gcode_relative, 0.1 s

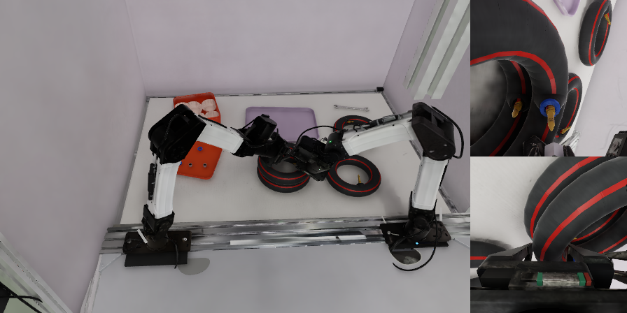R 236 -98 71, 59 5 -81, 42 84 35, 43. L 272 -35 116, 35 -75 -57, 28 -49 82, 11. Camera -560 187 939, 71 -3 -71, -4 -100 0

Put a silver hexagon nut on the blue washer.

T1 G91 G1 X0.6 Y0.0 Z0.0 A0.0 B0.0 C0.0 S32.2
T2 G91 G1 X0.8 Y-2.2 Z-0.9 A0.1 B0.2 C-0.5 S0.0
